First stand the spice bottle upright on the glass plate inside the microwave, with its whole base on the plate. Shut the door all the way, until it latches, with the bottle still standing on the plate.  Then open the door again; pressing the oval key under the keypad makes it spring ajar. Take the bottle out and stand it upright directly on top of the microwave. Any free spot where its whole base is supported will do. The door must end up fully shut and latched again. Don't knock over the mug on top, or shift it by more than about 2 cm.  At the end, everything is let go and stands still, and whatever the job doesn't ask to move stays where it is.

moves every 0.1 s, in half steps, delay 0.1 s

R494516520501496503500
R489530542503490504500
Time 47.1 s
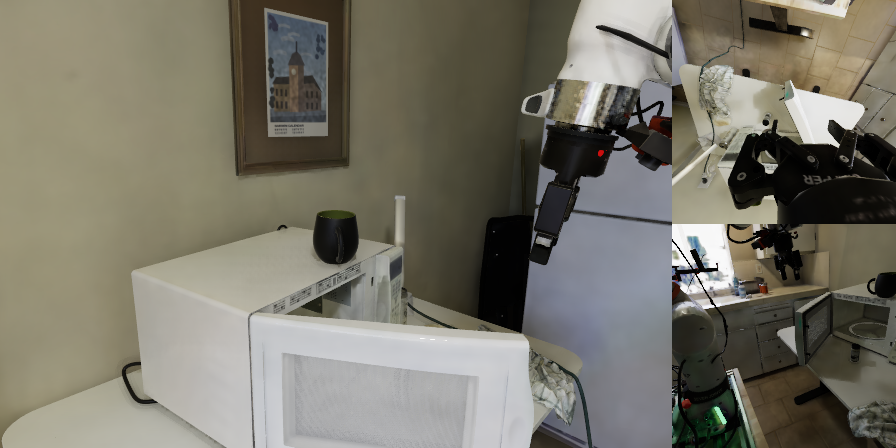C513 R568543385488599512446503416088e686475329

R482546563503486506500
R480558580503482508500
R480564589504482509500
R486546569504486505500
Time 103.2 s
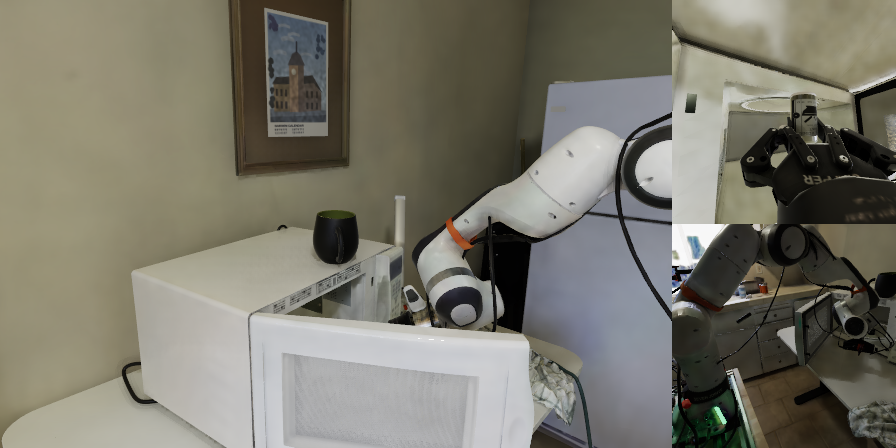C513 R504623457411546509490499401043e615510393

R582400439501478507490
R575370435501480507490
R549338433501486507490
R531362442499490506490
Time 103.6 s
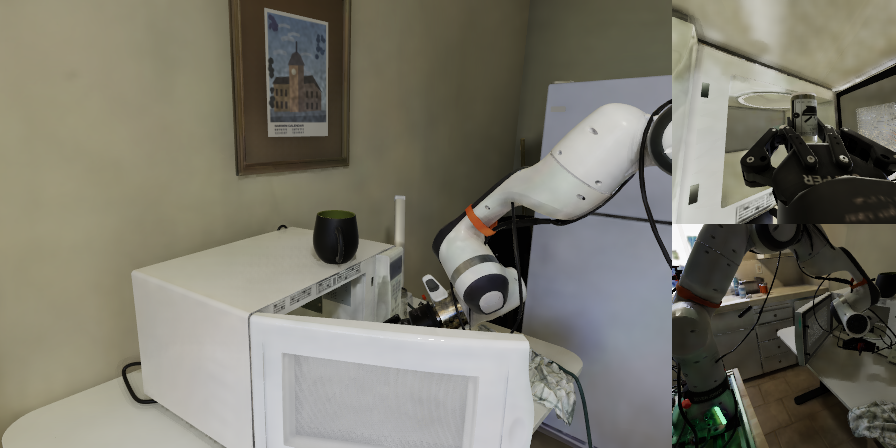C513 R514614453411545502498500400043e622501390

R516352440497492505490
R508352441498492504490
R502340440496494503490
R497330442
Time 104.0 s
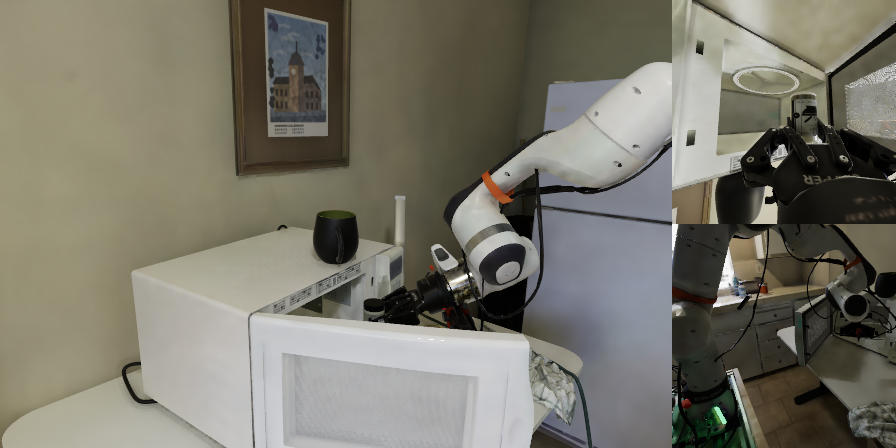C513 R515595449410543500500500400043e629490383

R494324443
R477330440500502500490
R462340439501504498490
R435366439501510498490
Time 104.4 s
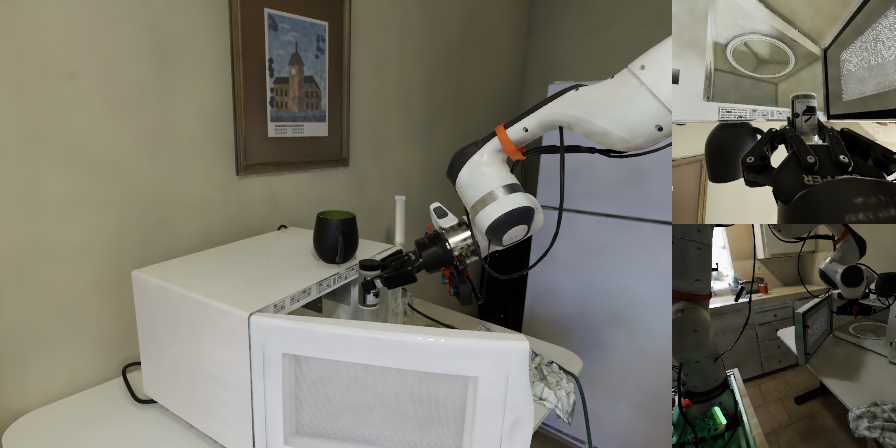C513 R511572444409542500500499400043e636482374

R414388441501512498490
R423424457500510500490
R442452474500506500490
R463474492
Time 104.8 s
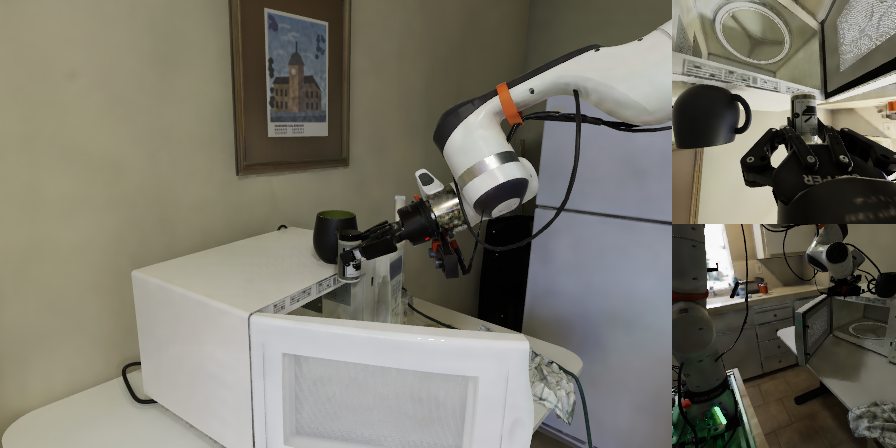C513 R501557435410543505494499400043e637479368

R473484504
R475486505500502500490
R472482501
R473480495502502501490
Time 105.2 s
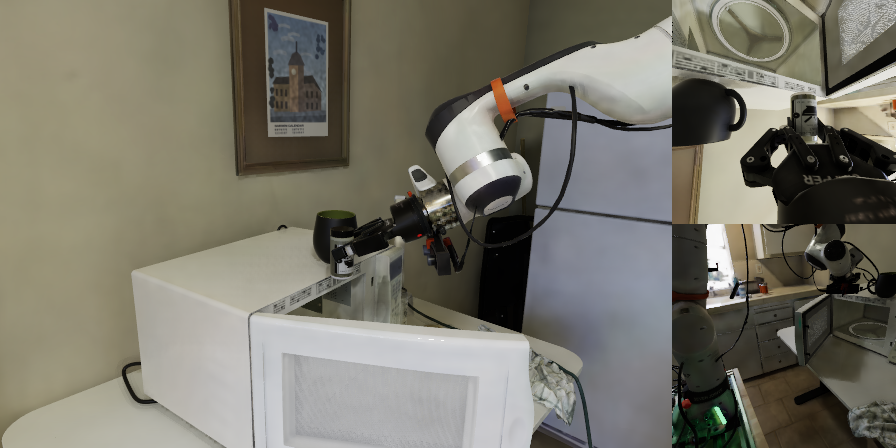C513 R498556435410543507492499400043e635480368

R479482493
R483484493
R487484495
R488484498
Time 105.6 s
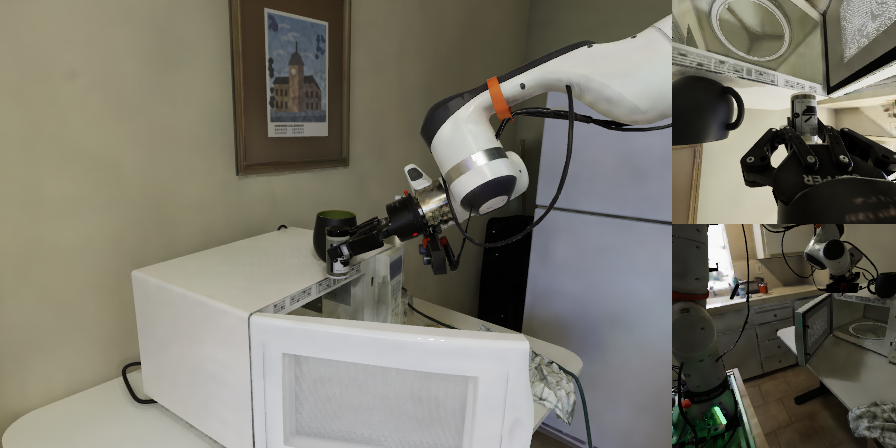C513 R496555435410544507491499400043e634480368

R488484496
R490486497
R495492497
R497496501
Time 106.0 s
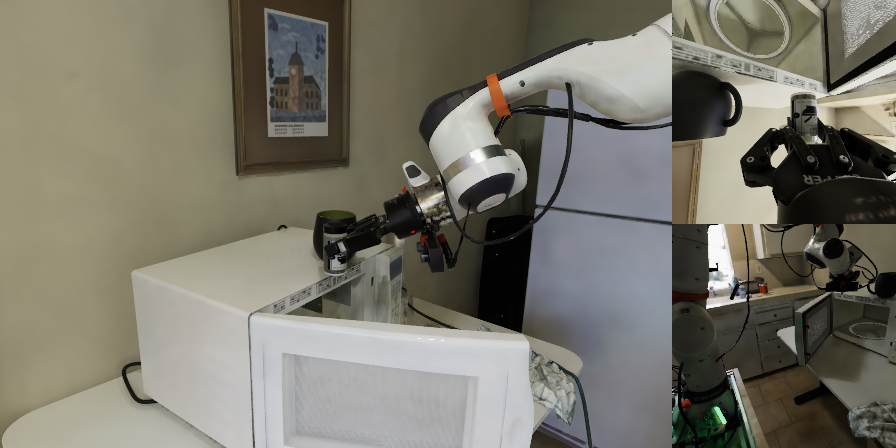C513 R495553434410543508491500400043e634481368

hold
R503502504
hold
hold
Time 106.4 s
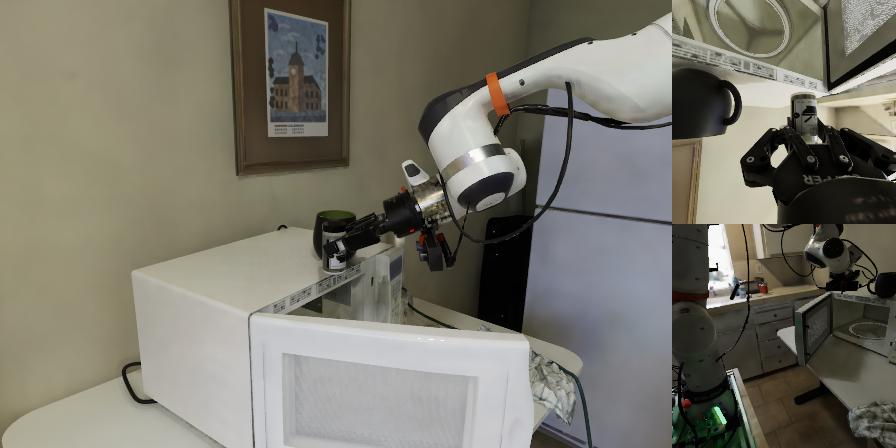C513 R495553435410543508491500400043e634481368

hold
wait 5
R473502504500502500490
R444506511500506500490
R416510517500508500490
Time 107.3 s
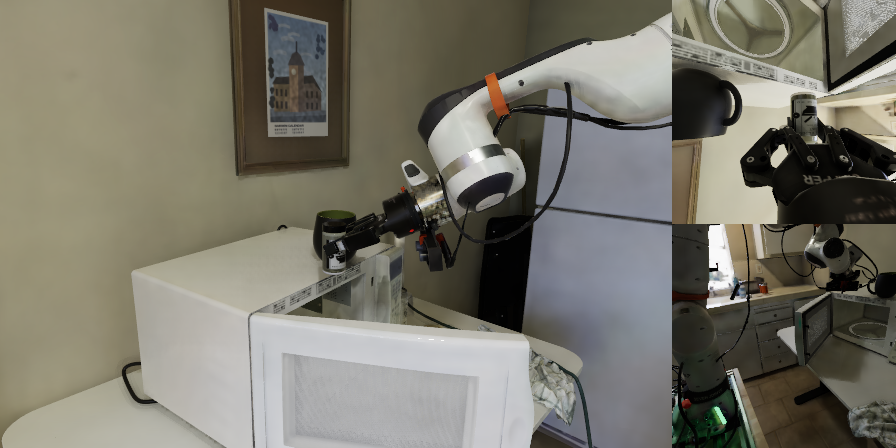C513 R494553435410543508491500400043e633481368

R398516521500510500490
R388520524500512500490
R409518522501510498490
R410518525503510499490
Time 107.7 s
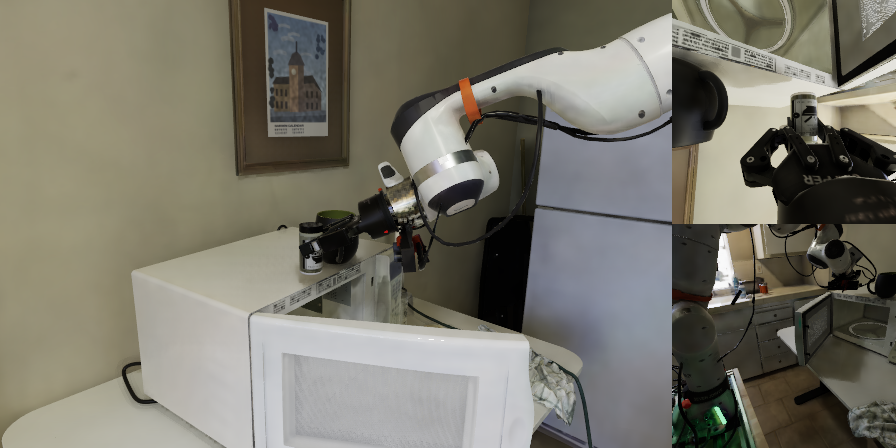C513 R482554436410543510488499401043e625487371

R417516524502510501490
R422512524502510501490
R435512520502508501490
R446518517502508501490
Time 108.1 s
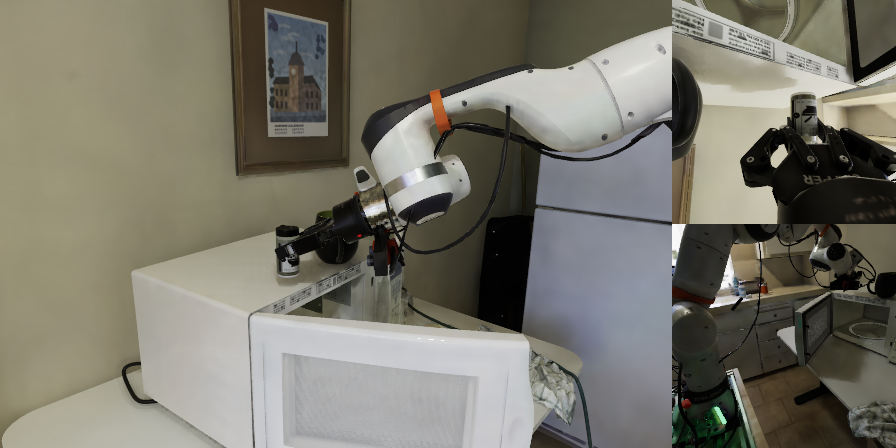C513 R472556439411543513485498401043e617494374

R459524514502506501490
R467526512503506499490
R475522509
R483520507
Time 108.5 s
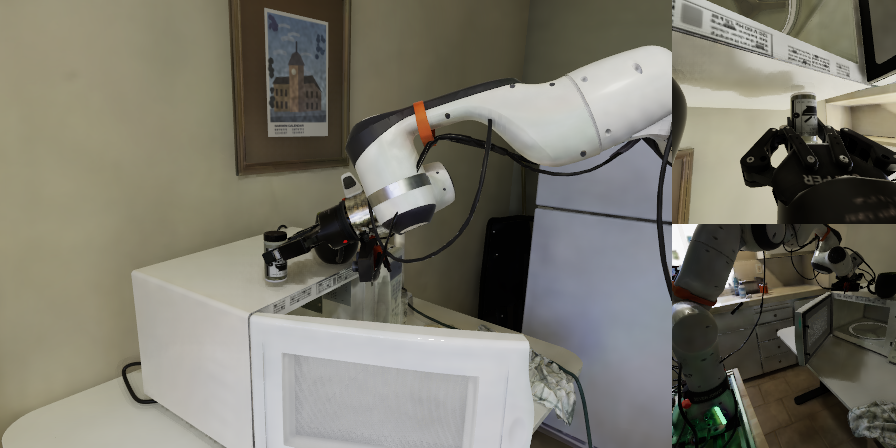C513 R466560440411543515483498402043e612499375

R486518504
R492518503
R493520501
R493522501
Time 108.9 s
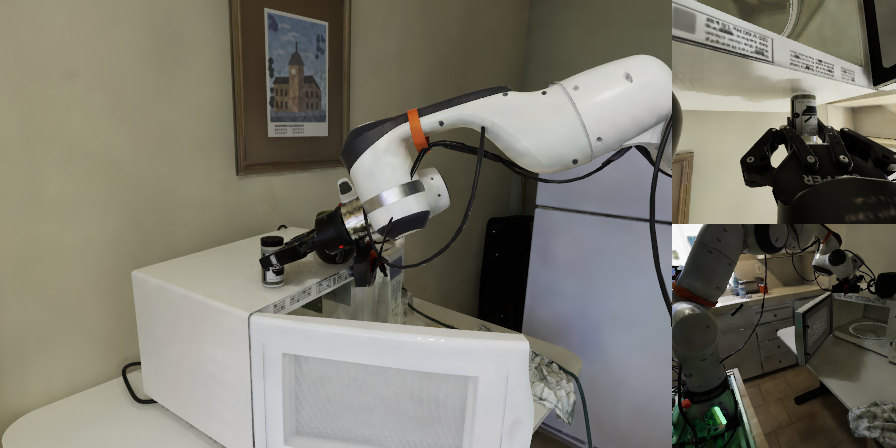C513 R465562441411543515482498402043e610501376

R494516499
R494510499
R496506498
R496506498
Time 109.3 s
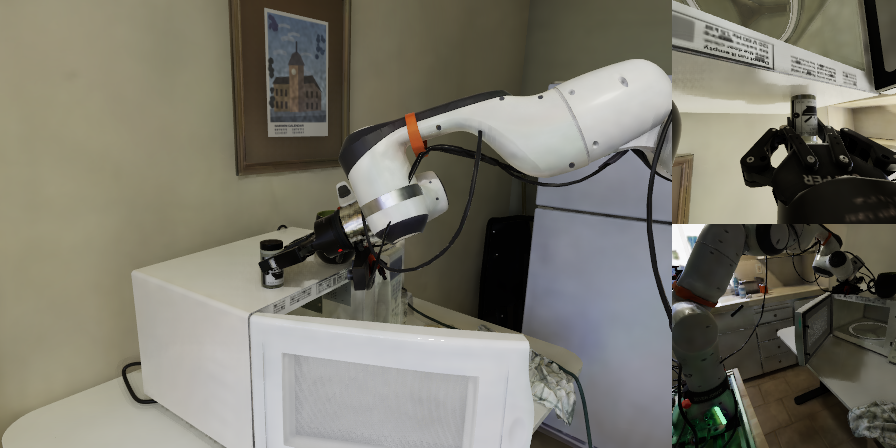C513 R465564441411544515482498402043e610502376

R496506498
R496506498
R496506498
R498506499
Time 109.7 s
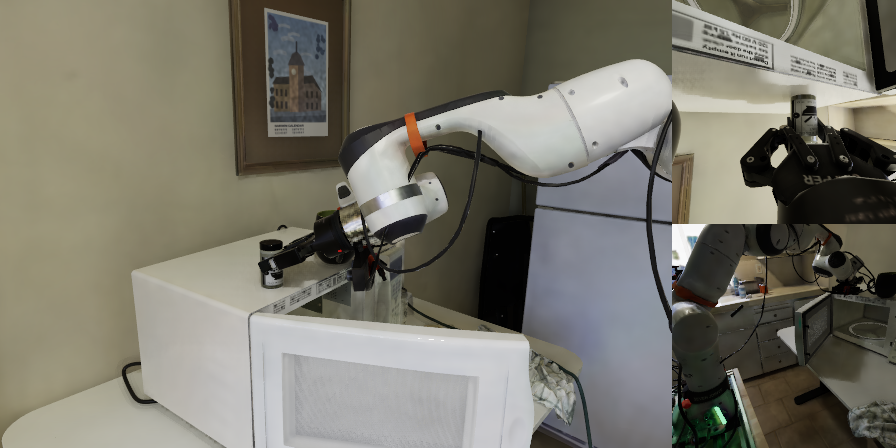C513 R465564441411543516481498402043e609502376

R498506499
R500506500
R500506500
R502506501
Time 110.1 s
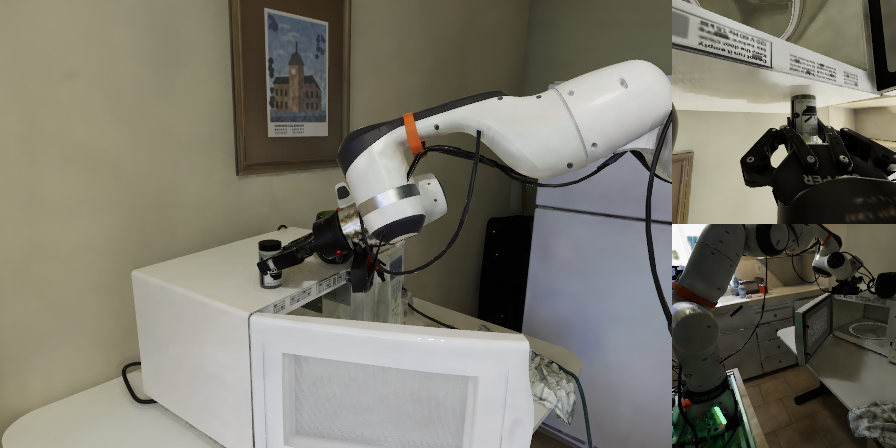C513 R464564441411543517481499402043e609503375

R502506501
R502506501
R502506501
R502506501
R502504501500500500530
R502502501500500500530
R531496494499500497530
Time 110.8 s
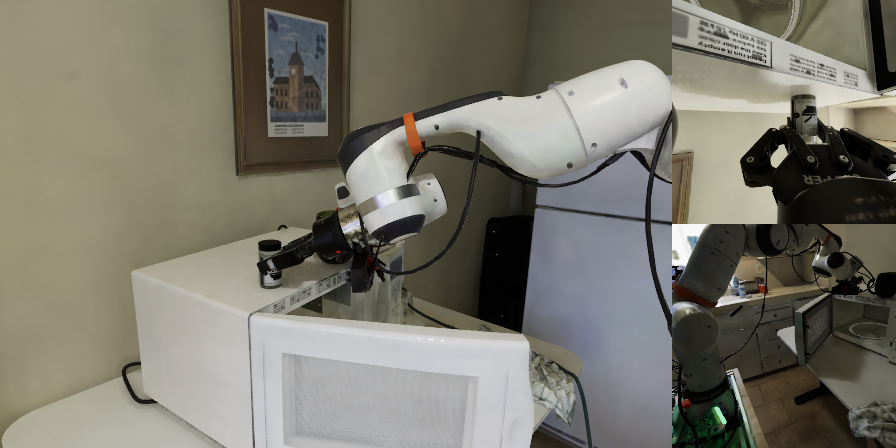C513 R464564441411543517481500402047e609503375

R558484488498500495523
R582470473498502490460
R603458459497502485460
R602454452495502484460
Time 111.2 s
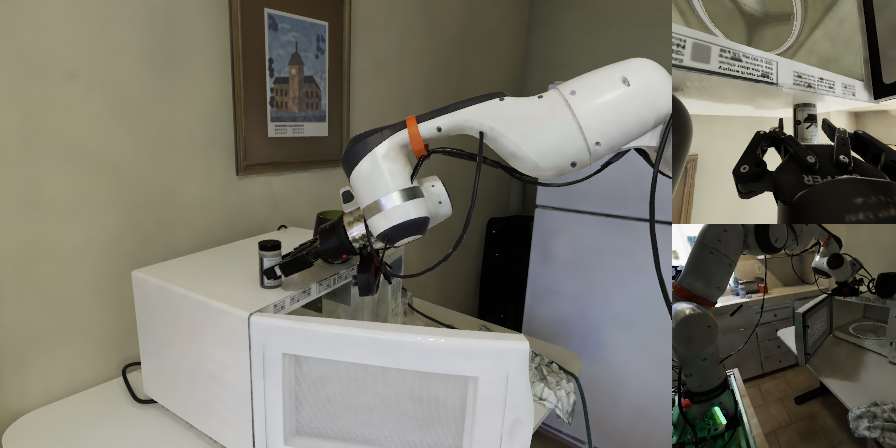C513 R469566441413546518479500402066e611501375

R592458438492504477460
R574468437491504479460
R563478427491506475460
R554484431492506477469
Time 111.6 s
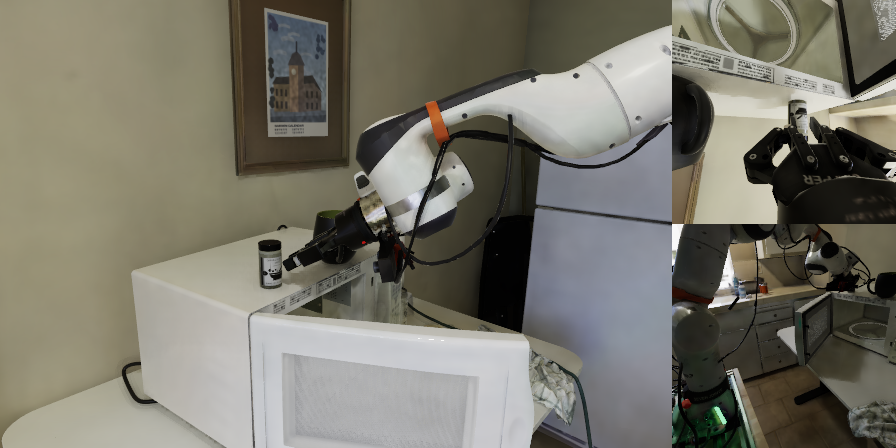C513 R477562436418553519478501403027e617492370

R550486443492508480478
R551484441491510479488
R550486447491510479500
R555484434486510475500
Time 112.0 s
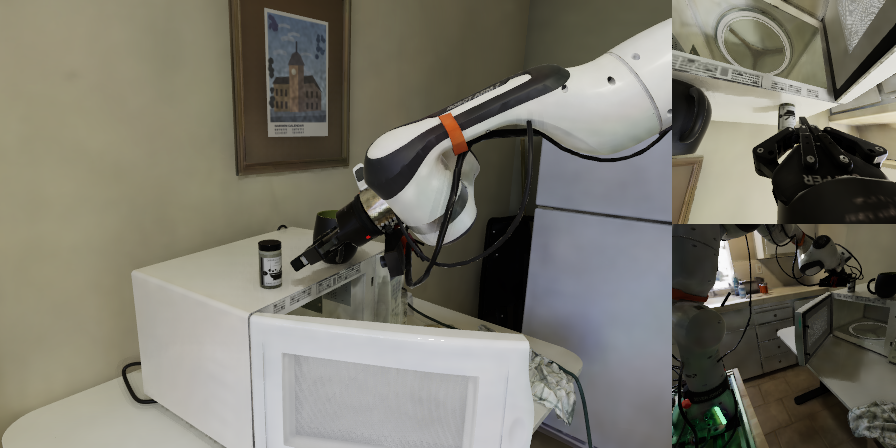C513 R480561430424561522474502403000e619488362

R552490437485508476500
R551492446485508481500
R560494434483512473500
R567496420480514465500
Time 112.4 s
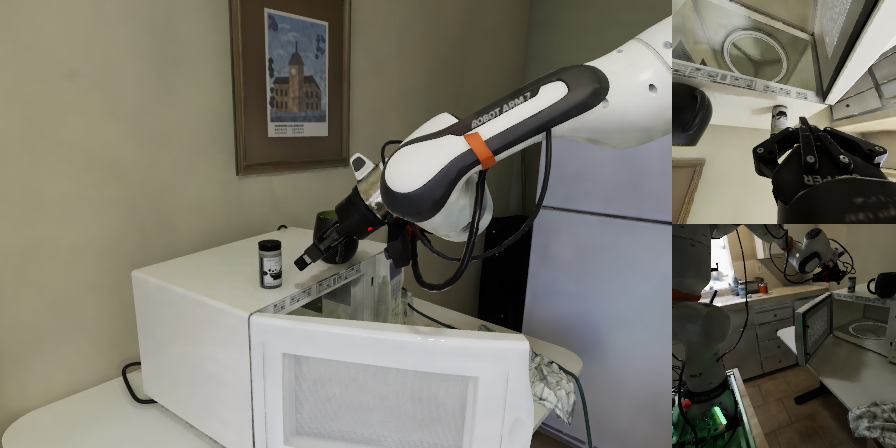C513 R483559423431568524470503405000e622485355

R563496424481514467500
R567496416478520466500
R571502413477524463500
R564506434480522469500
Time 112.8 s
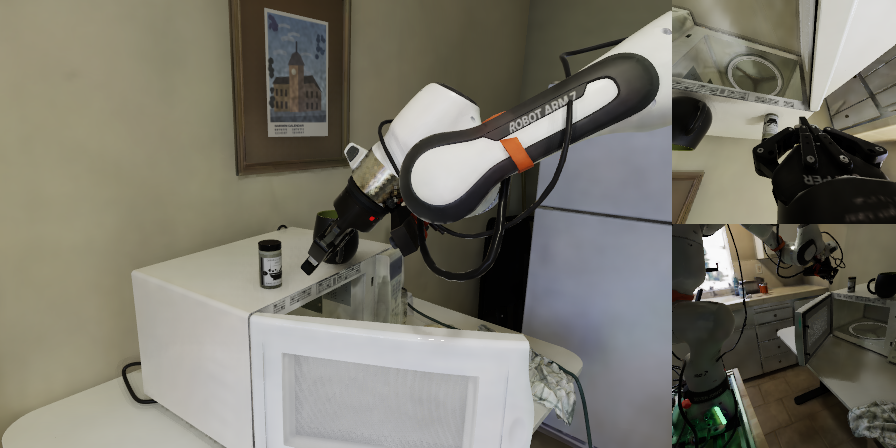C513 R488558413444579523464502407000e626482350

R559504432480526469500
R559508432479532466500
R558510424477540463500
R556508419477542463500
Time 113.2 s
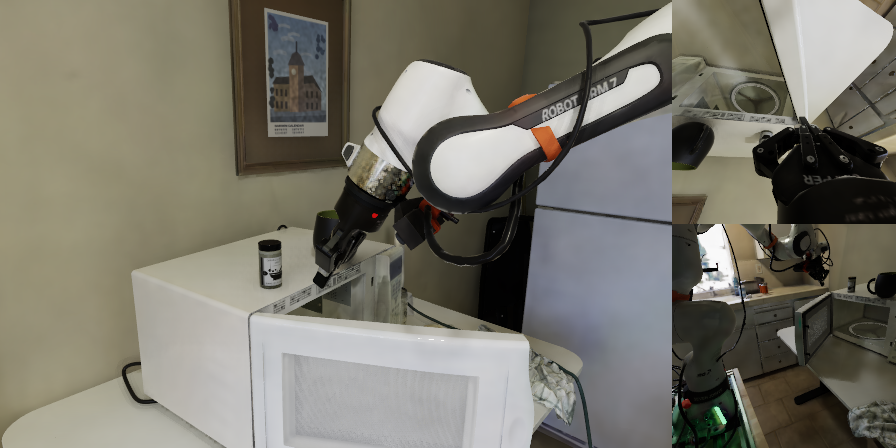C513 R493559401458589520454499411000e629480347

R554506420477544463500e495502493
R551508425478546464500
R549520433480546465500
R545530440479548466500
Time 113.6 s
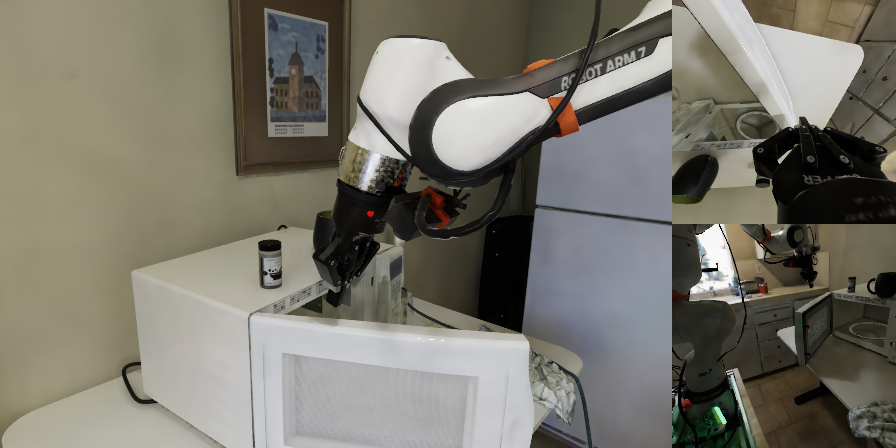C513 R499561387476596513439496421000e628481345

R537556461483542473500
R526578476484538478500
R523580490489530483500
R520588504490526485500
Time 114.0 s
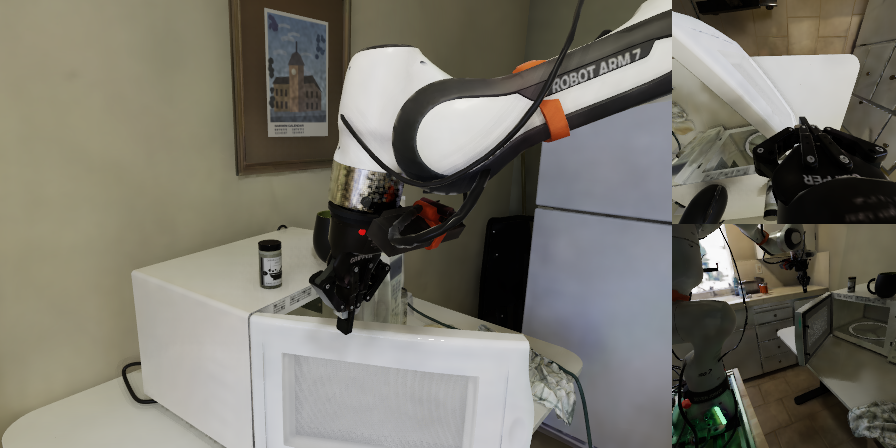C513 R502568380489599509426498433000e624483342

R520588513490524488500
R518574514493522492500
R517556532494518494500
R518540543495514497500
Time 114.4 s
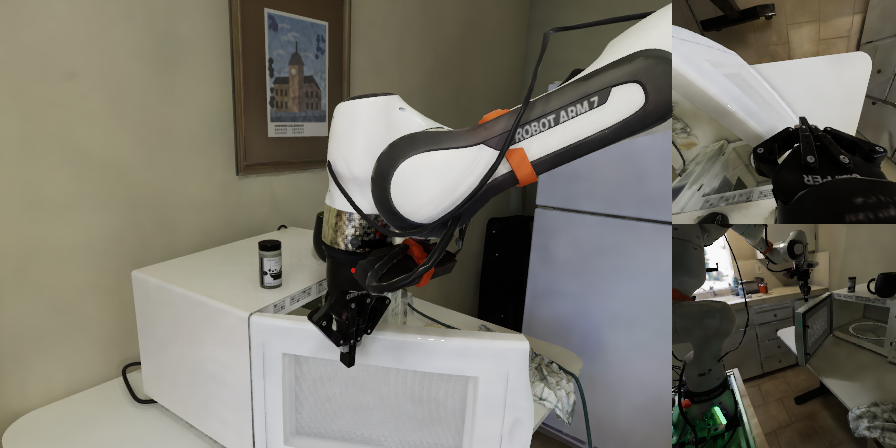C513 R503581381495600507421500439000e618487341

R521524559494512499500
R522510566496508500500
R531504570496500503500
R538502570498492504500e524482540
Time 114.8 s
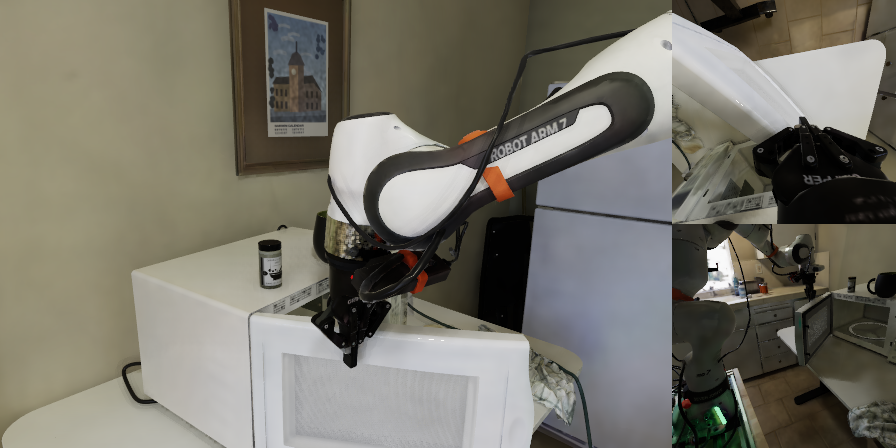C513 R505584390496600507419501442000e616488343

R550502572500486504500
R564502581503484506500
R564502563503488504500
R571502562506488506500
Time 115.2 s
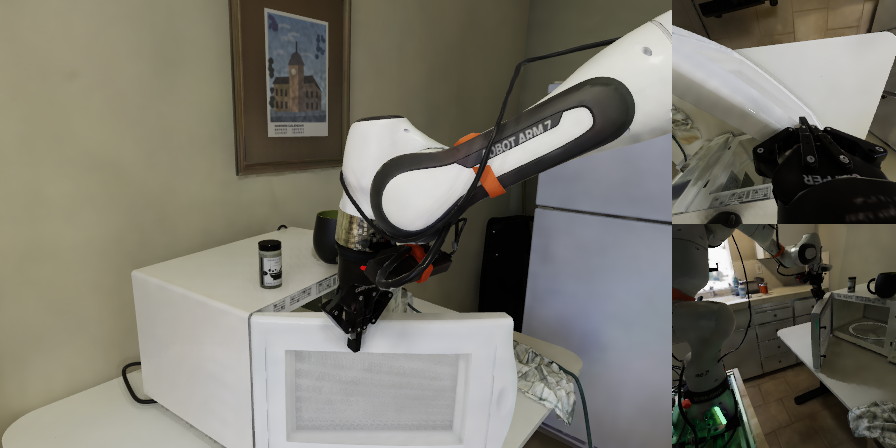C513 R507585402492599509423499437000e617487347

R572500561508486506500
R565496548508488506500
R570496553510488507500
R569494561511486510500
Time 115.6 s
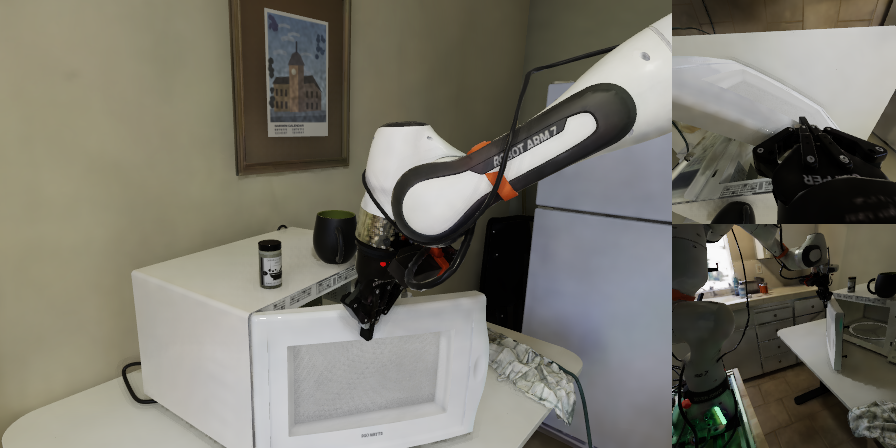C513 R513586412487598513427499432000e621485350

R566496555509488509500
R567496562510488512500
R567496567511488513500
R561496560510488512500
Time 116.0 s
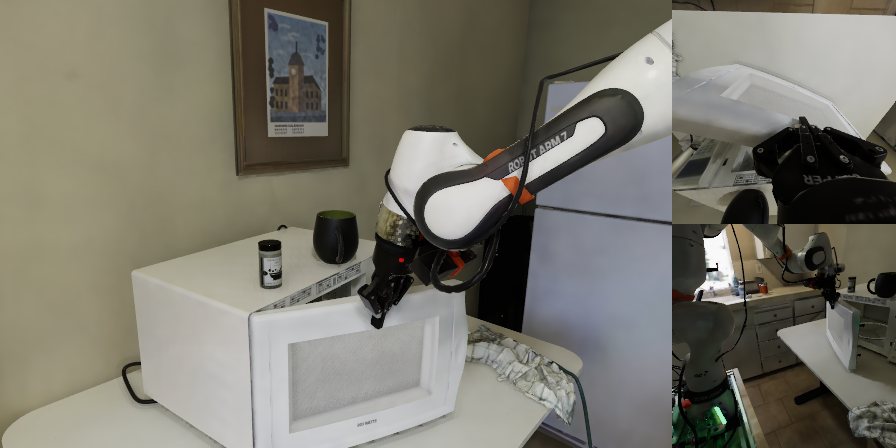C513 R518585423480596519431500428000e625482352

R560496566511488513500
R557496568510488515500
R552498568509488516500
R544498571509490518500
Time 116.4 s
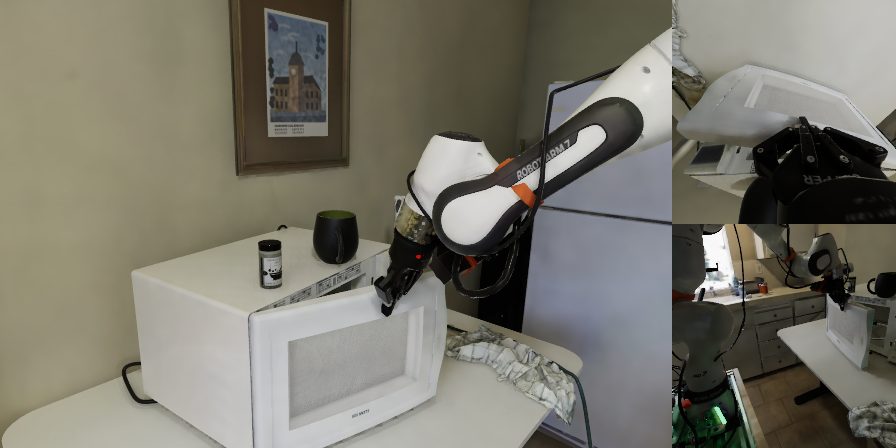C513 R523585436473593525435501424000e628481355

R535498571509490518500
R528498571509490518500
R520500547504492514500
R513502548504494514500
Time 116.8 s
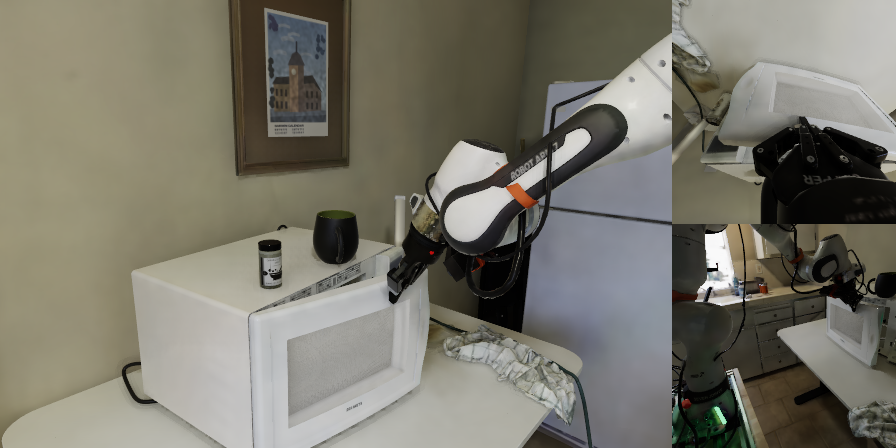C513 R527584449464588530438501422000e629481359

R506504544503494511500
R501504546503494511500
R498502546504494509500
R495500543504496509500
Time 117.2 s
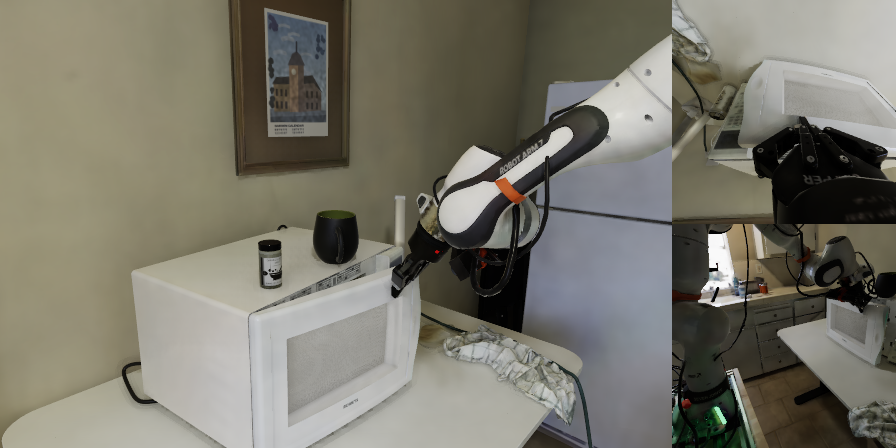C513 R529585457458585531440500420000e628482363

R495498527501498507500
R494498520501498507500
R493498514502498505500
R494498515502498505500
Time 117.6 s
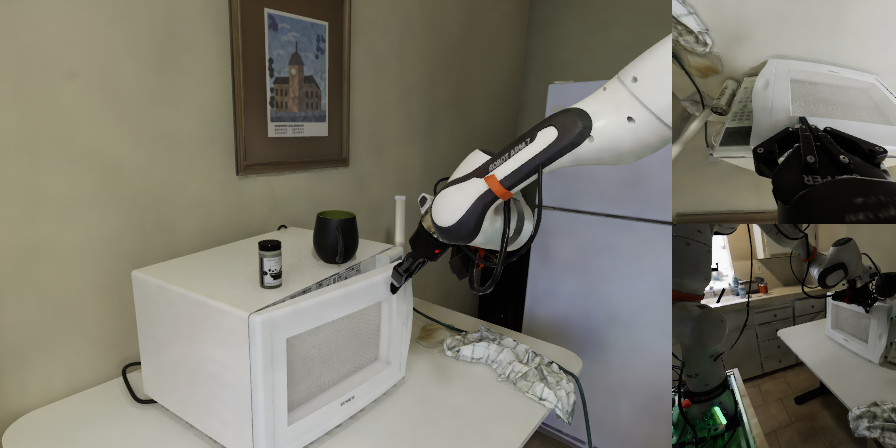C513 R529585463456583533441501419000e627484366

R494498515e507502522
R496498516499498506500e508502523
R498496517499498506500
R499494515
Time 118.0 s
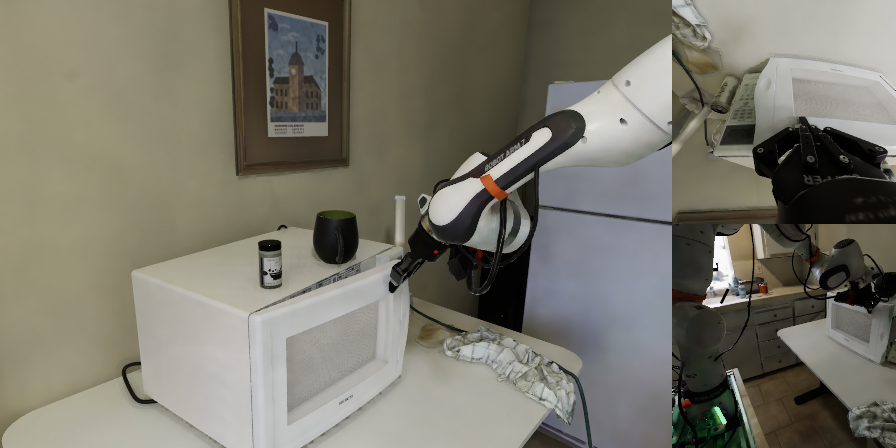C513 R529586465454582533442500419000e627484368

R496494507
R494494499
R494494494
R495496493
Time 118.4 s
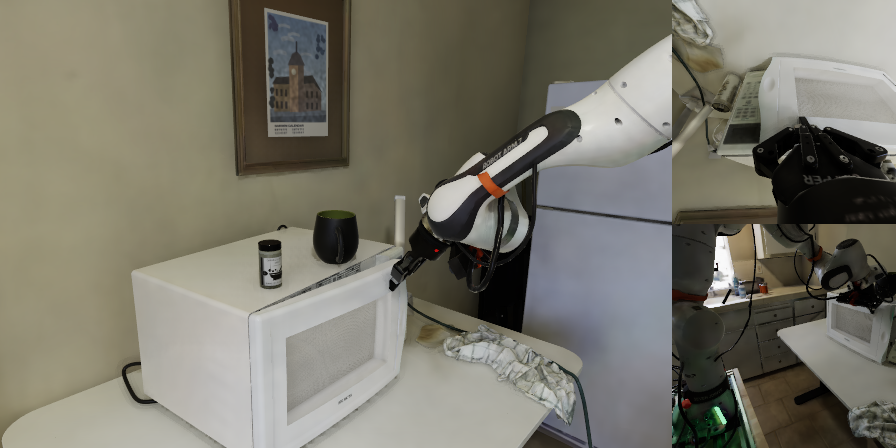C513 R529586468453582534442500419000e627485370

R497496496
R499496497
R501496498
R502496496
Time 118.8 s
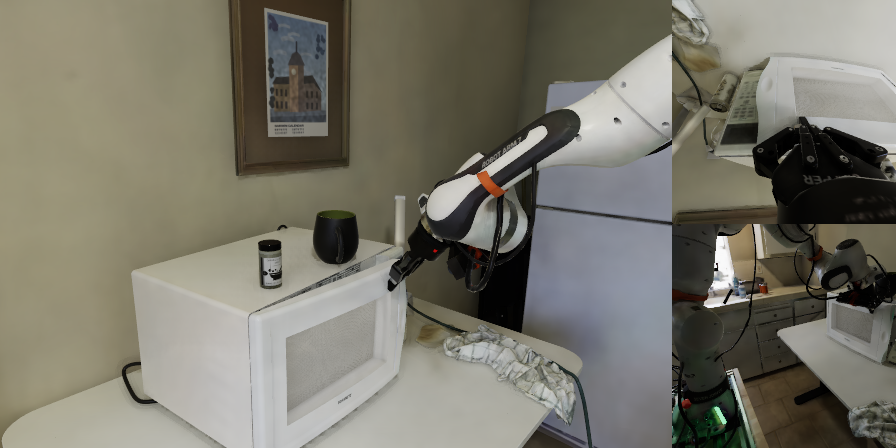C513 R528585467452581533442499418000e627485370

R502496496
R502496496
R502496496
R502496496
R502498496
R502500496
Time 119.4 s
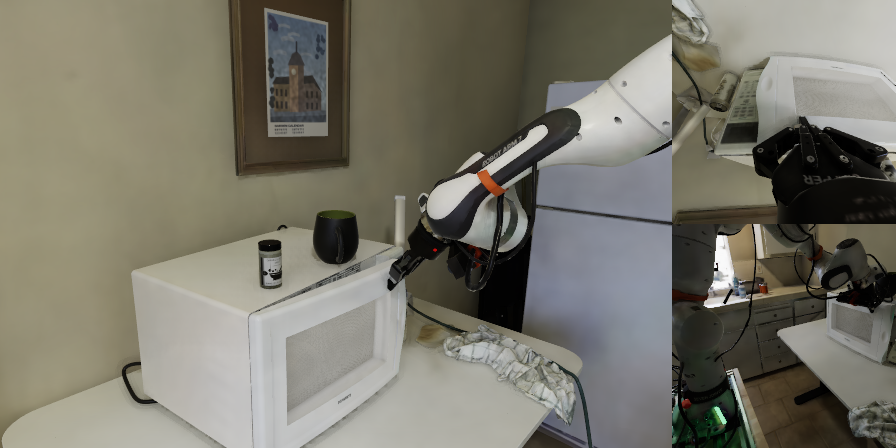C513 R528585467452581533442499418000e627485370

R504502497
R504502497
R504502497
R504502497
R504502497
R504502497
R502502496
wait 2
R494498503
R487500507
R480500512
R475500518
R475500516
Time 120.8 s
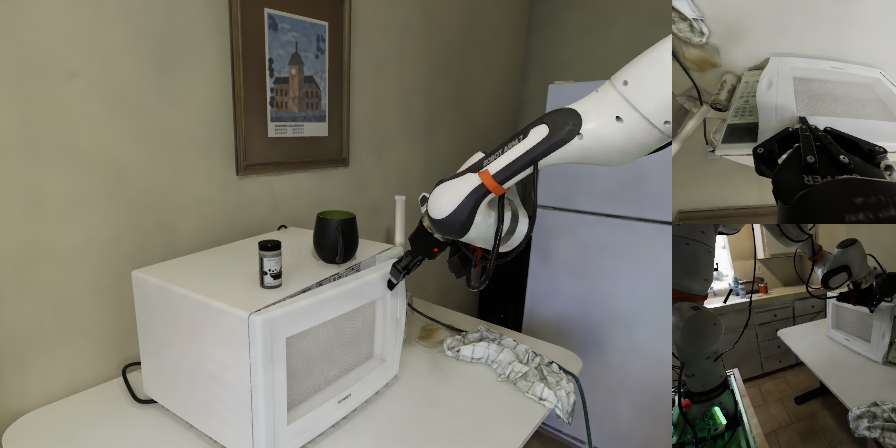C513 R528585467452581533442499418000e628485370

R471504521
R467508523
R463510528
R461510531
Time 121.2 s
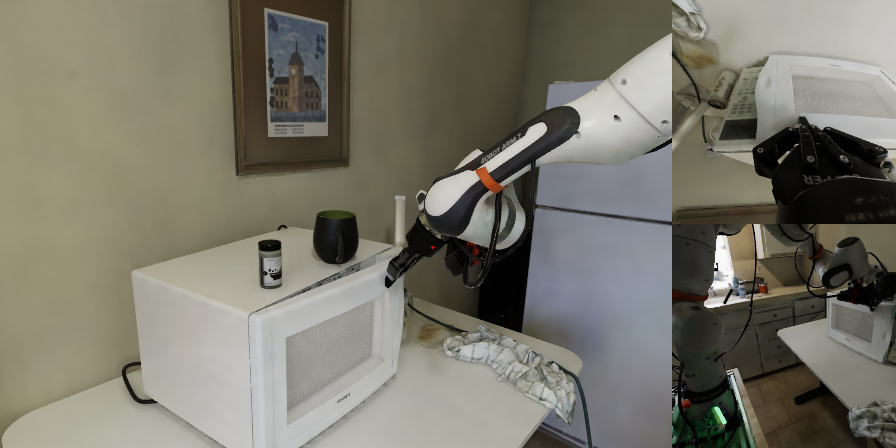C513 R526584468451581533443499418000e627485370

R462510534
R459508535
R458508537
R457508538
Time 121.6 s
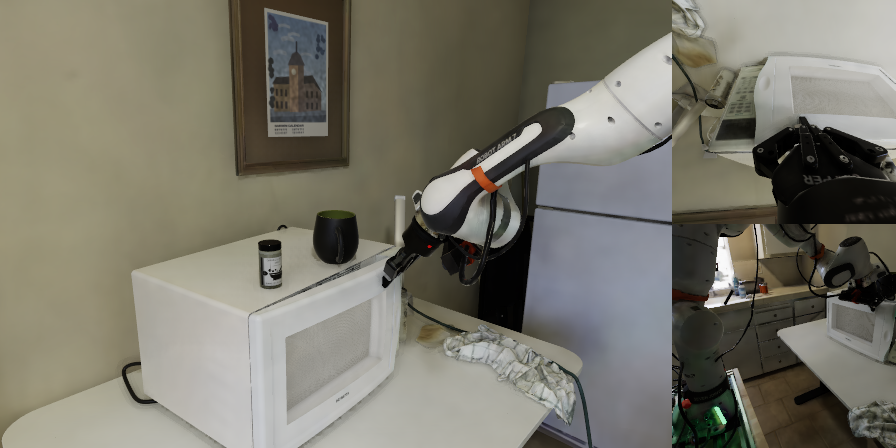C513 R525584468451582532443498418000e626486371

R455508537
R454508539
R453508538
R453508538
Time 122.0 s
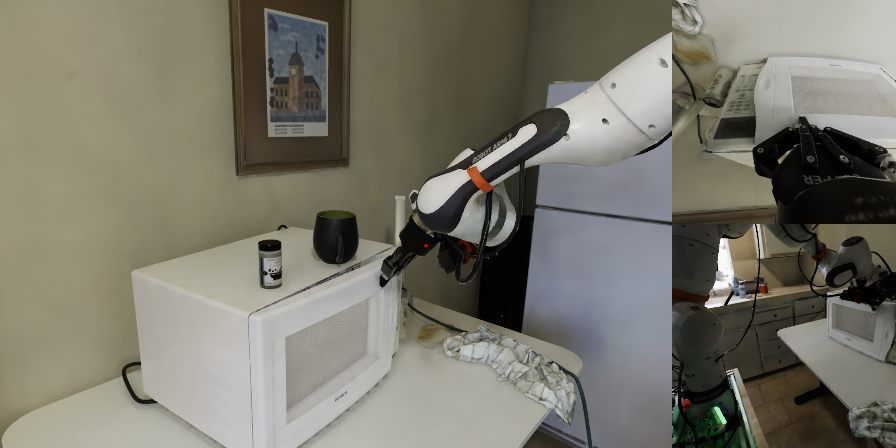C513 R524584470451582531444498417000e625487372

R454508537
R454508537
R454508535
R500500500500500500500
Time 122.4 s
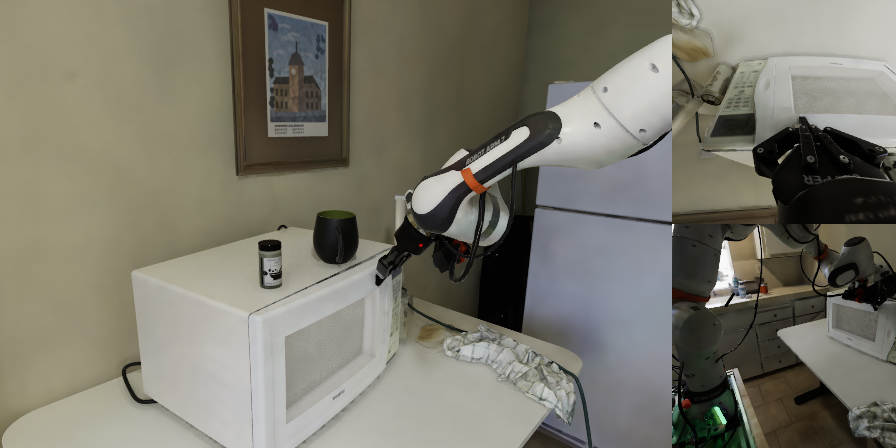C513 R522584471451582532444498417000e623488372

hold
hold
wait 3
R525500484
R547496466503502499500
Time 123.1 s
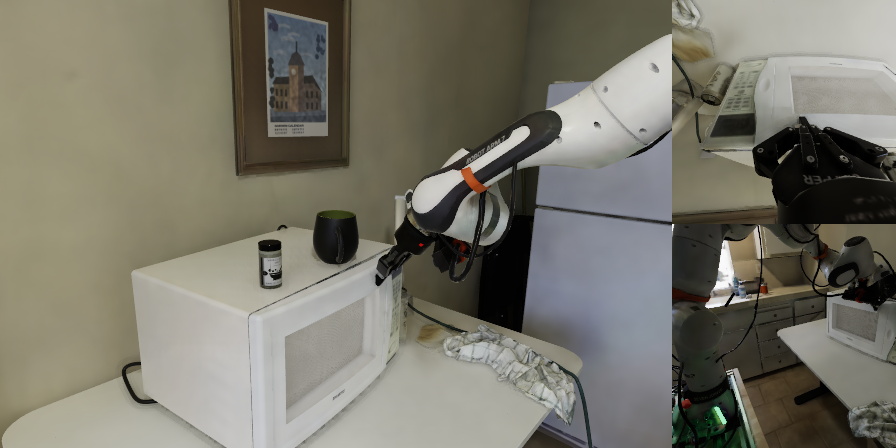C513 R522584471451582531444498417000e624488372

R552494462
R562478451503502499540
R570466449503502499540
R563464458504502497540
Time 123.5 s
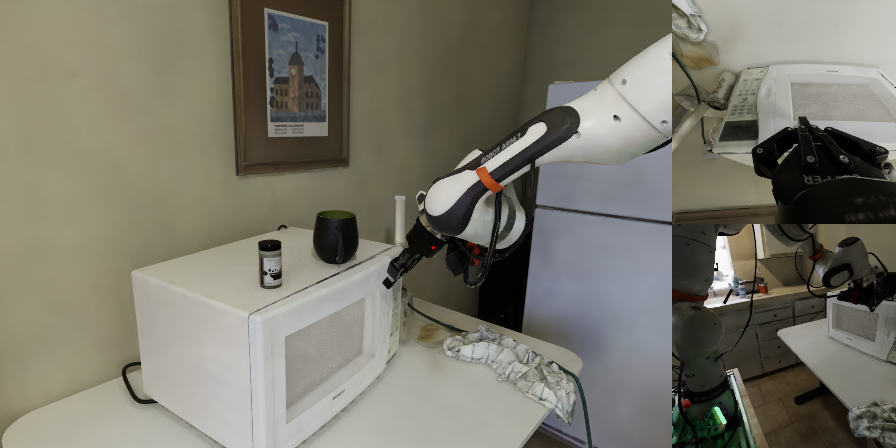C513 R528584467452581532443499418007e628484369

R559440461500502496540
R552418466498504495540
R543398471495504493540
R536390469491504491540
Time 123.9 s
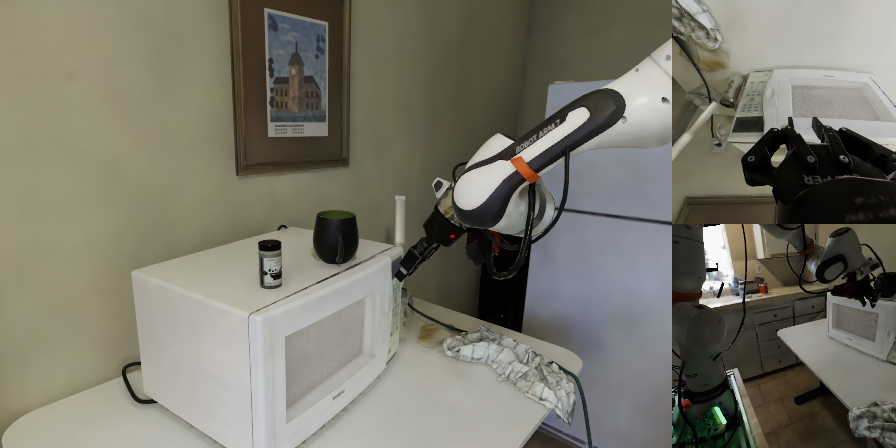C513 R535575462453582534443501418044e638478365

R531404476490504493538
R526420484492504494529
R519454494494504494520
R512478499497504494511
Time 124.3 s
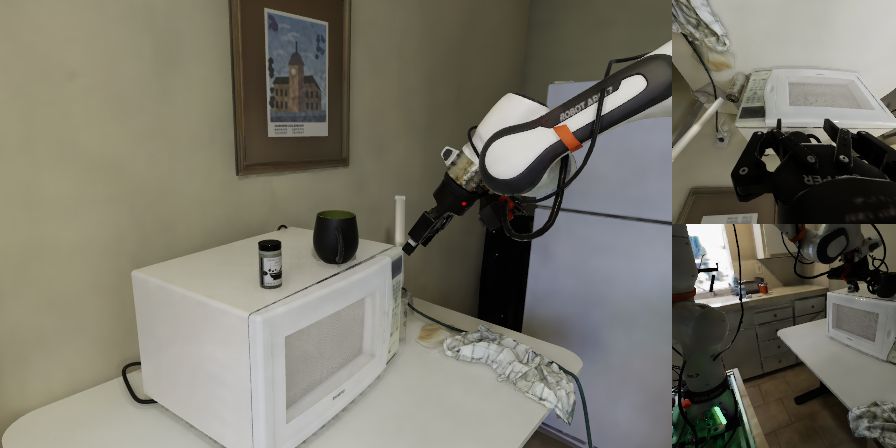C513 R539560458454583531444500417081e649474362

R506496506498504495500
R503502508499506493500
R503502508500506496500
R502502510500506496500
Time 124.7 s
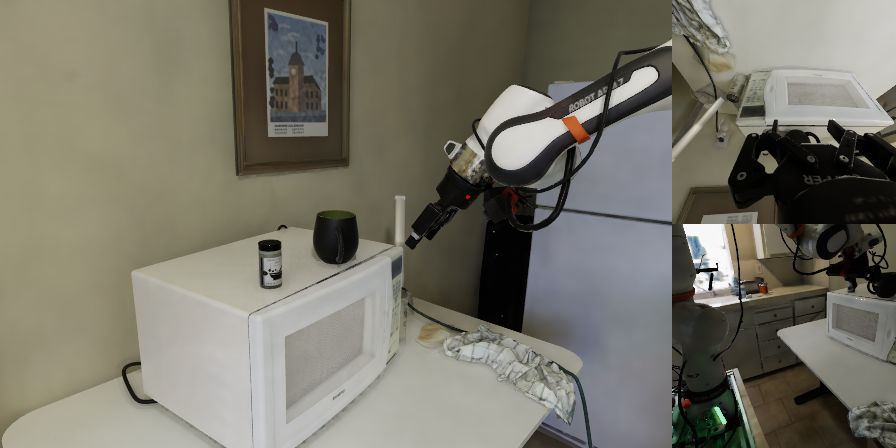C513 R540559457455584530444499417087e651474362

R502500510500504496500
R500500509
R496498507
R494496508
